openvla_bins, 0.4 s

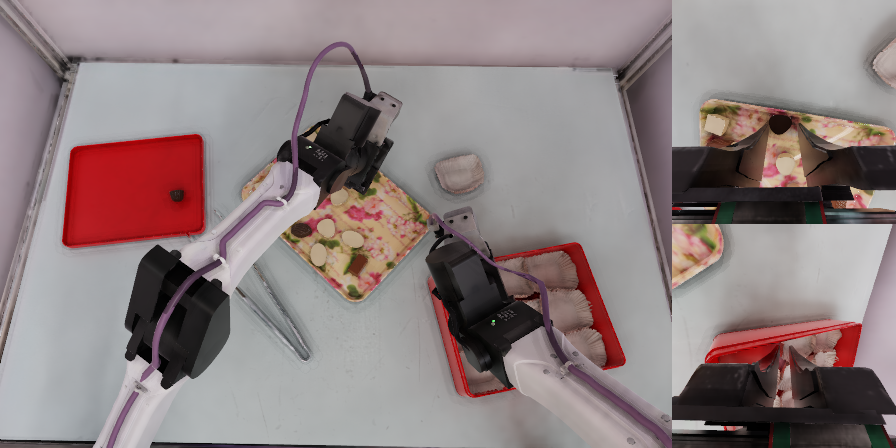R 245 90 720, 33 -35 88, 85 -29 -43, 14. L 38 -101 805, 34 -23 91, 83 52 -18, 43. Camera 750, 0 -33 -94

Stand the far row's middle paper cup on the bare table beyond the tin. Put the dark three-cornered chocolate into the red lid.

128 128 128 128 128 128 41 128 128 128 128 128 128 132
